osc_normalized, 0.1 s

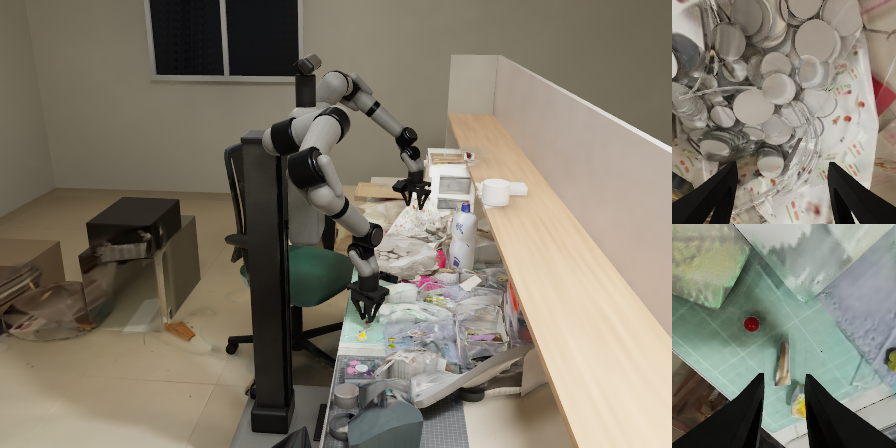R 235 -285 44, 0 0 -100, 80 -60 0, 25. L 370 395 149, 1 1 -100, -77 64 0, 57. Base. Camera 302 -1765 856, -10 93 -34, 99 10 0

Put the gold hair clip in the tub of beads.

[-0.017, -0.007, -0.020, 0.004, 0.012, -0.024, 0.42, 0.000, 0.000, 0.000, 0.000, 0.000, 0.000, -0.29, 0.000, 0.000, 0.000]
